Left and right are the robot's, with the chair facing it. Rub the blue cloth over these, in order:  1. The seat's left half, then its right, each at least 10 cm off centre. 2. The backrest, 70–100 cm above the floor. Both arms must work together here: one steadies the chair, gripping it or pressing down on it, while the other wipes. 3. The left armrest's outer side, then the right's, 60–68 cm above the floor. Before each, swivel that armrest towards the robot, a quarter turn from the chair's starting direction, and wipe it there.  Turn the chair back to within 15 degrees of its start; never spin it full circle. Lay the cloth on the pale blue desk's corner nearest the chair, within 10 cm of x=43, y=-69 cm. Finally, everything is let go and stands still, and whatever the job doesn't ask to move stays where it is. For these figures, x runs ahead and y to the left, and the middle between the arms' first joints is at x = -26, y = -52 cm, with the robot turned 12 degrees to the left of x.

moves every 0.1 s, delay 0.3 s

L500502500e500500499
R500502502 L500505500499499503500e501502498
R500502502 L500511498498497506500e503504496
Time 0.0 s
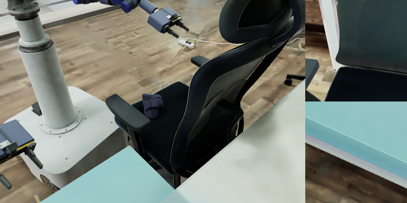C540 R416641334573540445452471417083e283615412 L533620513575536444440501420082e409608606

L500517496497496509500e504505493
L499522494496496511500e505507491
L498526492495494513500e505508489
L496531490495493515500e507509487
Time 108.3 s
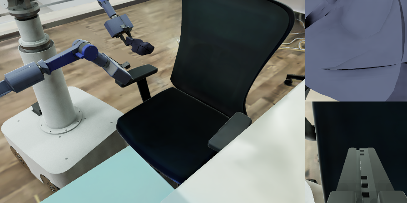C540 R474659471556574537557499418000e377610377 L466658563554571455436501423042e486567645

R506503512500498500500
R505503510
R505503510501498500500
R506503512500497500500
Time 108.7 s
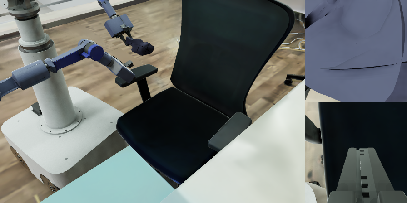C540 R476660475555574539559499419000e380610380 L466658563554571455436501423042e486567645

R506503512500497500500
R506503513500497500500
R506504512
R506503512500498500500
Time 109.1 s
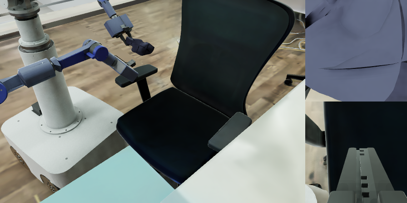C540 R479661481553574542563499422000e383609384 L466658563554571455436501423042e486567645

R506504512500497500500
R505503510
R505502510500498500500
R505503512500497500500
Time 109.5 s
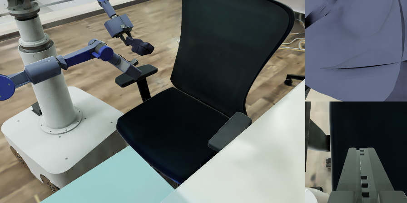C540 R481663486551574543565499424000e386608388 L466658563554571455436501423042e486567645

R506503513501497500500
R506503513500497501500
R506503512
R506503512500498500500
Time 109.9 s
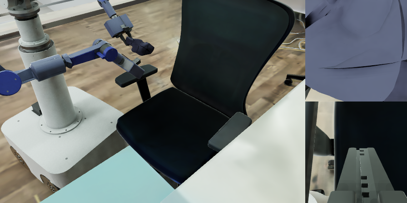C540 R484665491550574546568499427000e389606393 L466658563554571455436501423042e486567645

R506503512500497500500
R505503510
R504506508
R504509507
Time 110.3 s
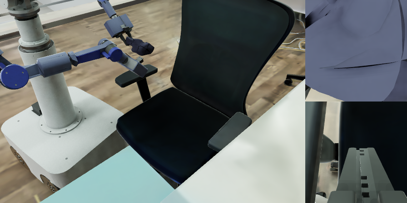C540 R486666495547575547571499429000e392605397 L466658563554571455436501423042e486567645

R504511508
R504511508
R503508506
R503507505
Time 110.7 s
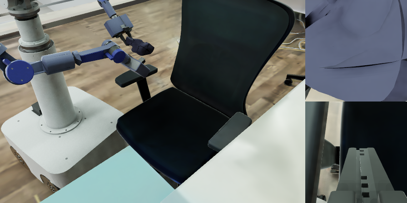C540 R488669498547575547571499430000e393604401 L466658563554571455436501423042e486567645

R503508506
R503508506
R502507505
R502506504
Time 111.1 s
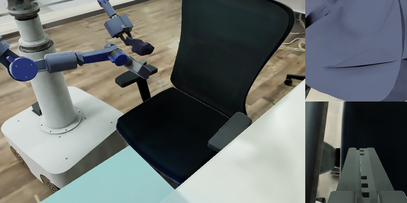C540 R489673501547575547571499430000e394603406 L466658563554571455436501423042e486567645

R502505504
R502505504
R502504503
R501502502
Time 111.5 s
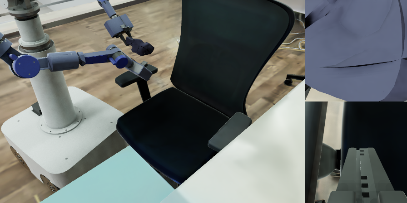C540 R490677503547575547571499430000e395603409 L466658563554571455436501423042e486567645

R500502501
R500503501
R501504501
R500504502e496503505
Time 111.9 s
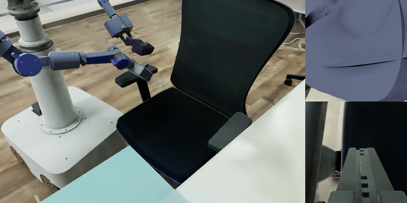C540 R491678504547575547571499430000e395602411 L466658563554571455436501423042e486567645

R500503501e496503505
R500503501
R500503501
R501504501
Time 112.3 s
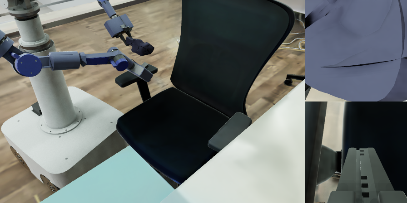C540 R491679505547575547571499430000e394603413 L466658563554571455436501423042e486567645

R501504501
R500503501
R500503501
R501503501
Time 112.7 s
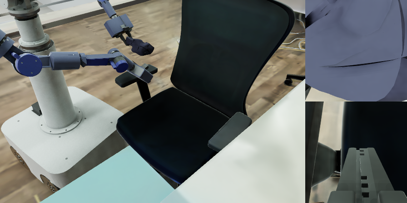C540 R491681505547575547571499430000e394603414 L466658563554571455436501423042e486567645

R501503502
hold
hold
hold
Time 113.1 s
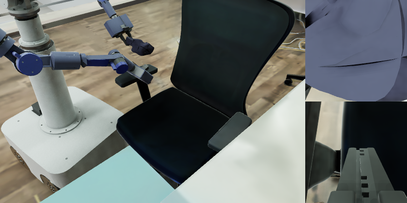C540 R491683505547575547571499430000e394603415 L466658563554571455436501423042e486567645

hold
R497499503
R495499506
R496500505
R496501505
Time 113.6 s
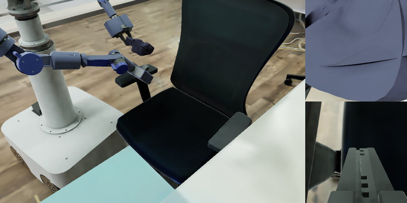C540 R491683506547575547571499430000e394602416 L466658563554571455436501423042e486567645

R496500505
R497500504
R497500503
R497500504
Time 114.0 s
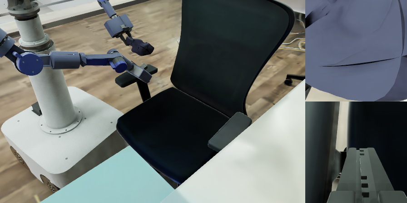C540 R489683508547574547571499430000e393603416 L466658563554571455436501423042e486567645

R497500504
R498500503
R498500503
R497500503e495504503
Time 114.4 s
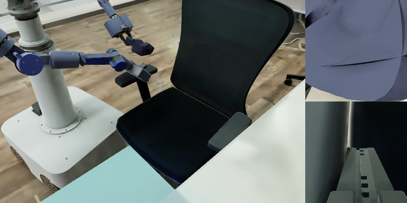C540 R489683509548574547571499429000e393604417 L466658563554571455436501423042e486567645

R496500503e494504503
R496500504
R496500505
R497501504
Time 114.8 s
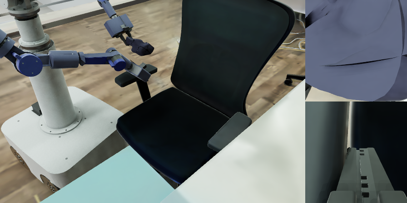C540 R489683509548574547571498429000e392604418 L466658563554571455436501423042e486567645

R497501503
R496500504
R496500504
R496500504
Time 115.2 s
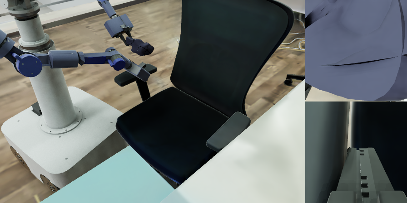C540 R488683510548574547571499429000e391604418 L466658563554571455436501423042e486567645

R496500504
R497501503
R498501502
R498500501
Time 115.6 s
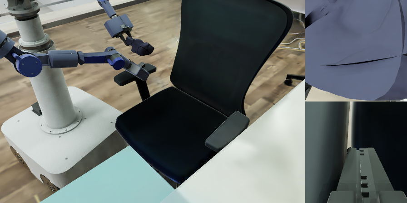C540 R487683512548574547571499429000e391605419 L466658563554571455436501423042e486567645

R498500501
R498501501
R498500502
R498500502
R498501501
R498501501
R497500503
R496500505
R497501504
R497501503
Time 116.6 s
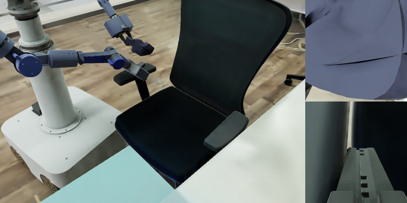C540 R487683512548574547571499429000e391605419 L466658563554571455436501423042e486567645

R500498497
R504496491
R505495489
R505496489
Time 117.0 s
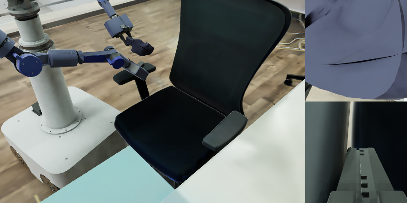C540 R486683513548574547571499429000e391605419 L466658563554571455436501423042e486567645

R500480486
R495466480
R491463479500499499540
R487464479500499500540
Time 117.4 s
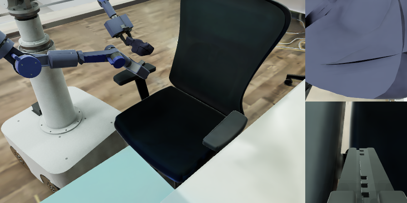C540 R486677509547574548572500430000e391605414 L466658563554571455436501423042e486567645

R492480488500500500530e493505486
R499495497500500499513e495504500
R499501499
hold
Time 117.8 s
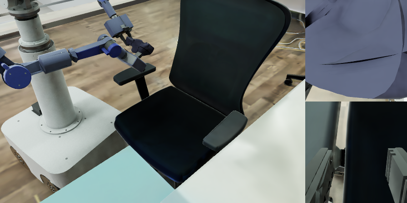C540 R483663502547574549572500431034e389607403 L466658563554571455436501423042e486567645

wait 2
R500501496e500500498
R499504483499503500500e497501488
R499508465498506501500e494502476
R497510449497507500500e490502464
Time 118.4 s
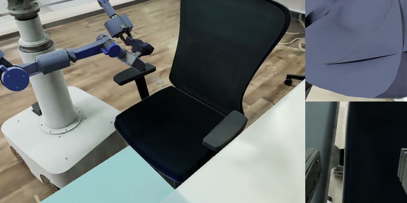C540 R483663501547574548572499430041e387608400 L466658563554571455436501423042e486567645

R494511434497509500500e485501452
R491509421497511500500e480497443
R487505411496512500500e476492436
R482500405496513500500e471486432
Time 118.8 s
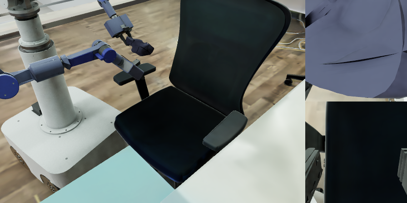C540 R482667481552575541563498423041e383608386 L466658563554571455436501423042e486567645

R476494400497515499500e465479429
R469487400497515499500e459471429
R463480403497515499500e455464432
R459473408498516498500e450458438
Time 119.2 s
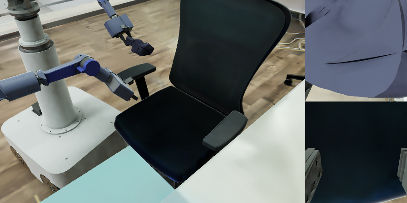C540 R476667446558576528548495413041e373604363 L466658563554571455436501423042e486567645

R455468415499516498500e446454445
R452464424500515498500e444451454
R451461434501515498500e444449463
R452460444502515497500e446450472
